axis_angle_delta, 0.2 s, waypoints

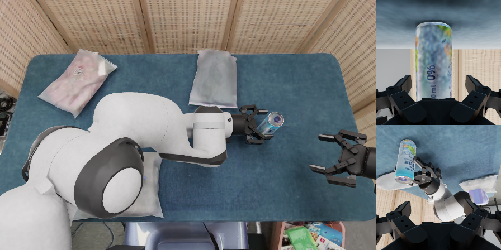R 391 -352 250, 34 74 -58, -91 42 0, 85. L 533 -290 83, 12 -97 -19, 99 13 0, 85. Camera 230 3 851, 35 0 -94, 3 -100 1

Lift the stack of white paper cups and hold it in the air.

right position: 0.0 0.0 0.0; rotation: -0.06 -0.88 0.46 0.1; gripper: 8.5
left position: -0.6 3.4 3.7; rotation: 0.67 0.73 0.14 0.3; gripper: 8.5
